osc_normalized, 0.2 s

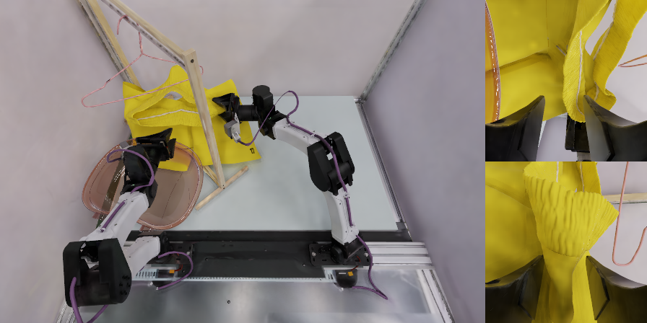R 474 123 251, 9 99 -8, 11 7 99, 48. L 364 288 221, 98 0 -19, 19 0 98, 43. Camera -121 3 852, 51 3 -86, 1 -100 -3

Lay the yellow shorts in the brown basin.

[0.000, 0.000, 0.000, 0.000, 0.000, 0.000, 0.73, -0.001, -0.002, 0.002, 0.001, -0.003, 0.003, -0.02]
